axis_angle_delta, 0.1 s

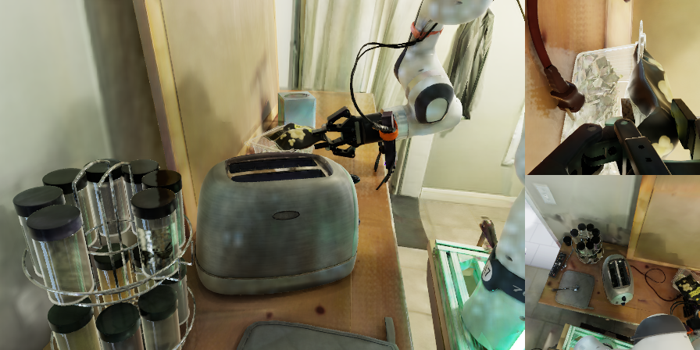R 399 -351 91, 94 26 -21, 20 6 98, 35. Camera 269 532 422, 27 -85 -44, -95 -30 -1

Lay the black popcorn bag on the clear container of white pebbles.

gripper: 7.4
